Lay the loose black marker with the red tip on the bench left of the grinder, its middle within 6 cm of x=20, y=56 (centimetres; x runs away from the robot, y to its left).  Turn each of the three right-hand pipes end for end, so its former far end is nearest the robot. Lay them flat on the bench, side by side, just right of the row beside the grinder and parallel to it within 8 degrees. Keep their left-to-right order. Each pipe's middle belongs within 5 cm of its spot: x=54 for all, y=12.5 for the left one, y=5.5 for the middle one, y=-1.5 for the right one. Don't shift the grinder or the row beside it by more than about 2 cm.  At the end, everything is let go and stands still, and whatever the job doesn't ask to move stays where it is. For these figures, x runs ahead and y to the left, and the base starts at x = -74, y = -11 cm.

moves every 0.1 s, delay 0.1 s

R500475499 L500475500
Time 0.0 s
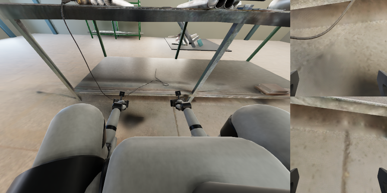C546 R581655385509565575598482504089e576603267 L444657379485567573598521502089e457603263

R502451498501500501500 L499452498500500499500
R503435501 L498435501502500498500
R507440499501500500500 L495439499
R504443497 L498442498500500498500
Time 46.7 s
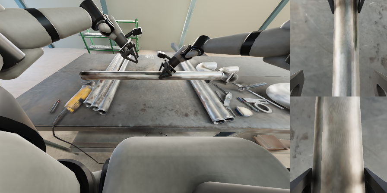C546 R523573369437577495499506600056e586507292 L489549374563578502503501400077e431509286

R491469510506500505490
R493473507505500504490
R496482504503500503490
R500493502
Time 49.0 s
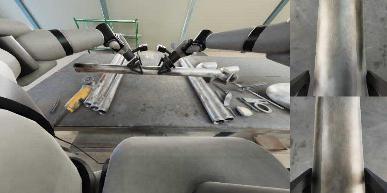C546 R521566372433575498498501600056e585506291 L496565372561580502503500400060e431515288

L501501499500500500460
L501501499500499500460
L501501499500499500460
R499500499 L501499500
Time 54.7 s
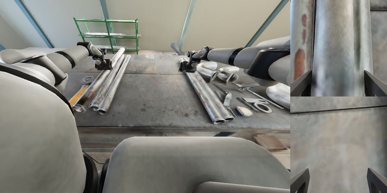C546 R580584409496576565600508497065e582519300 L425582407502577564600499499057e432528295

R500509495497499499500 L499495502
R501505497 L499497501
R500502498
hold
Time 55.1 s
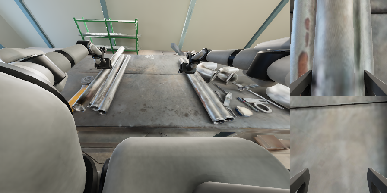C546 R580587408496577563600507498065e582520300 L425581407501576565600500498057e432527295

hold
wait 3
B500495500
B500490500
B500485501
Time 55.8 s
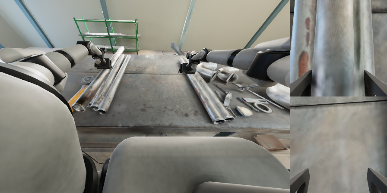C546 R580587408496578563600506498065e583520300 L425581407500576565600501499057e433527295

B500482500
B500481500
B500481500
B500481500
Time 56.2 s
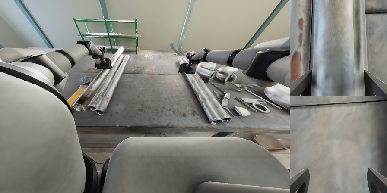C546 R581592410496578563600506498065e584524302 L426585409500576565600501499057e434532297

B500481500
B500481501
B500482500
B500482500
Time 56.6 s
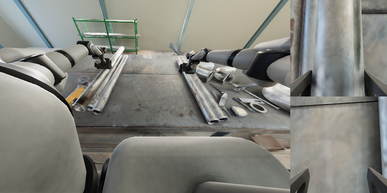C546 R582587407497578563600506497065e584520299 L428580407501576565600501498057e435527295

B500482500
B500481500
B500481500
B500481500
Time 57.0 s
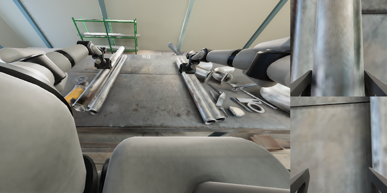C545 R580585404497578563600506497065e581518296 L425579405501576565600501497057e432525293

B500481500
B500481501
B500481501
B500481500
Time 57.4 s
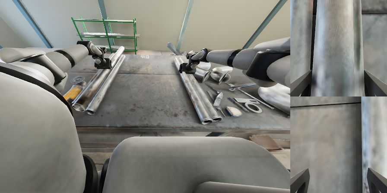C546 R581588407496578563600506498065e583520300 L426581407500576565600501499057e434528295

B499481500
B499481500
B499481500
B500481501
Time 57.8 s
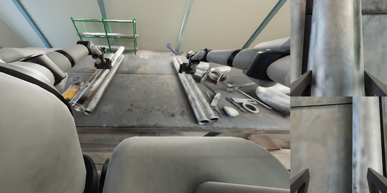C546 R584586409496578563600506499065e588518301 L430579407500576565600501499057e438526295

B500481501
B500481500
B500482500
B500482500
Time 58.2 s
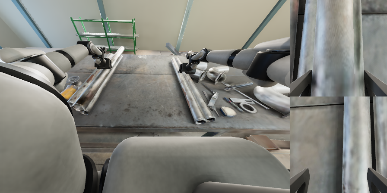C546 R583588408496578563600506498065e586521300 L428582407500576565600501499057e436528295

B500482500
B500486500
B499491501
hold
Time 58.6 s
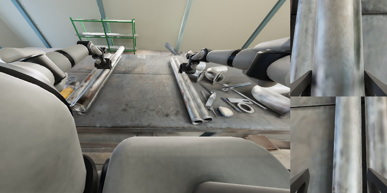C546 R579590407496578563600506498065e581523299 L425583407501576565600501498057e432530295

hold
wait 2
R501514500500501499500 L500514500
R502529500500502497500 L501529500
R502539499499502496500 L502542500
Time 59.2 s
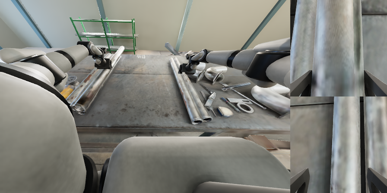C546 R579594408497578562600506498065e582525301 L425585407500575566600500499057e433532295

R500538498499501496500 L502549497498501500490
R498524501500501497500 L502548496
R498514502e489505505 L502544498
R495506503e489500504 L500535499
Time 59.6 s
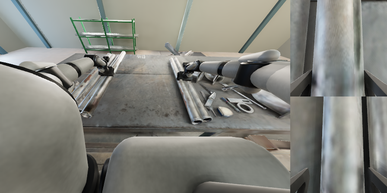C546 R580608406502580560600501496065e580532303 L425601407501575566600500498057e433539296

R490502504 L500529500
R491500505 L501523500
R492504505 L502520501
R493505504 L502514500
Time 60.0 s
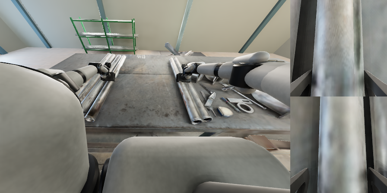C546 R579611407503580560600500495065e578533304 L425612407501576565600501498057e434544297

R494506502 L501510500
R495503502501500500460 L501507500501500500514
R496499503501500500460e491497502 L501507500501500500510
R493497503502499501460e492495501 L502501499500500500509
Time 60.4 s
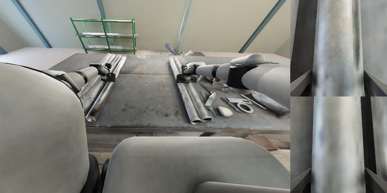C546 R580613407504580560600499494056e577534304 L425609410501572569600500498060e435544297

R492495504502499501460 L500518483492500501500
R494490503504499501460 L496525474489499500500
R494484503505499501490 L494518472488499500500
R494486502504499501490 L495518475489499501500
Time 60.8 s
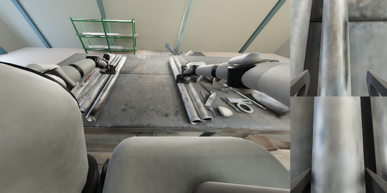C546 R579613406504578562600499494056e576533304 L427595413502568574600499498065e433539296

R495483505504500501490 L499516475490502502500
R496480507504500501490 L505519470488505501500
R496480507504500501490 L502525470488504501500
R497469508504500504490 L507523471489508501500
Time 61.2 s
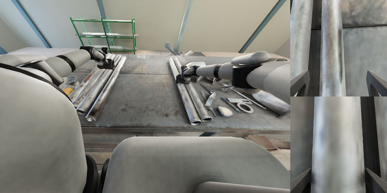C546 R578613405503578562600500495056e578532303 L428582411504567574600501494065e430533293

R496458509505499508490e503477493 L516524469488514501500
R498439511506500514490e509470489 L520523467488517500500
R501421515508501518490 L515520469489516502500
R504429519510502512490 L504531474488508502500e497496494
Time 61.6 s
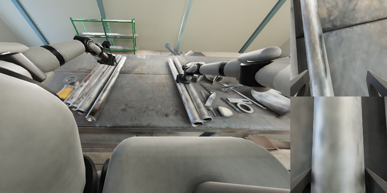C546 R575609401491581558599514496056e581528301 L437572406518567572596502473065e427527288

R506425521512502511490 L505532475488508502500
R501420519511502516490 L512528472488512501500
R499429518510501512490 L505534475488508501500
R493432517512496506490e509480489 L505529477489508502500
